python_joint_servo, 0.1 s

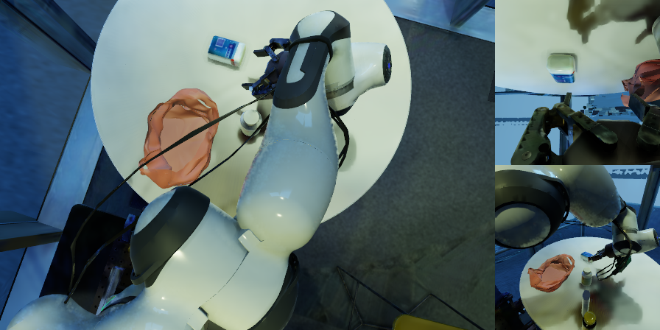R joints -41 54 25 -81 29 107 -123, 657 -84 111, 0 78 -62, -100 2 2, 88. Camera 315 -186 921, 14 4 -99, 30 -95 0
arm.servo_j([-0.720, 0.941, 0.435, -1.414, 0.498, 1.868, -2.151])
arm.gripper.move(0.088)

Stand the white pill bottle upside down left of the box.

arm.servo_j([-0.812, 0.846, 0.452, -1.568, 0.530, 1.857, -2.238])
